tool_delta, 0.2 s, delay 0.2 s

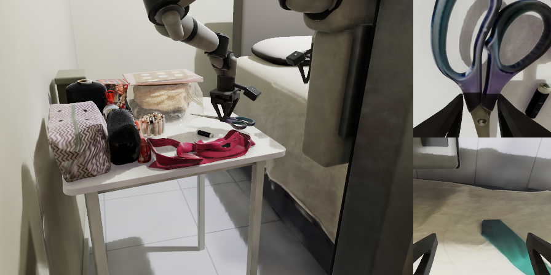R 349 278 1131, -1 100 5, -39 -5 92, 89. L 59 374 1087, -1 100 2, -45 1 -89, 34. Camera 421, 0 38 93, 100 0 0

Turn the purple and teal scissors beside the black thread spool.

L475512511498501463466
